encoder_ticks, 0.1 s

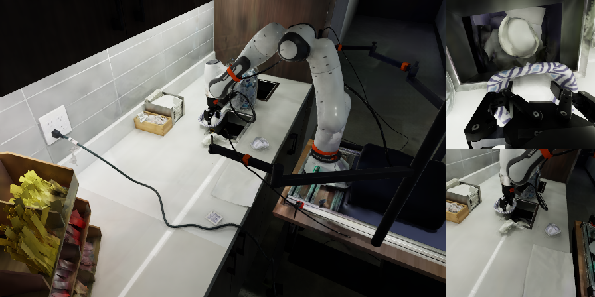R joints 2 23 -5 -117 0 141 2, 599 -28 12, 0 -3 -100, 7 100 -3, 80. Camera -102 1189 928, 37 -70 -62, -88 -48 2
2072,2311,1996,719,2046,3653,2069,80

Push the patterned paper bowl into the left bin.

2056,2221,2008,577,2064,3707,1990,80
